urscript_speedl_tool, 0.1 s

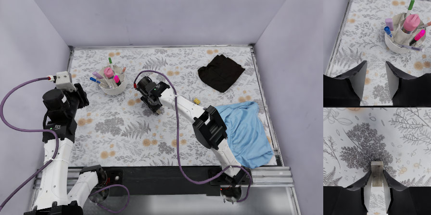R -43 874 340, -21 96 20, 71 1 71, 20. L -359 678 332, -16 44 88, 98 -1 18, 37. Camera 896, -1 93 37, 100 1 0

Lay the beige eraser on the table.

speedl(in_tool([-0.001, 0.000, 0.009, 0.00, 0.00, 0.00]), a=5) # right
rq_move(255) # right
speedl(in_tool([0.000, 0.000, 0.000, 0.00, 0.00, 0.00]), a=5) # left
rq_move(152) # left
